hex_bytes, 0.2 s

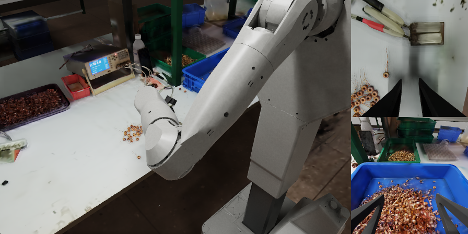R 316 683 1357, -60 39 70, 75 -4 66, 89. L -58 813 963, 21 94 27, 74 3 -67, 29. Camera 858, 0 62 79, 100 0 0

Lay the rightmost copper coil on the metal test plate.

80080080080080080001F80865A80A80A7F77FAAF6
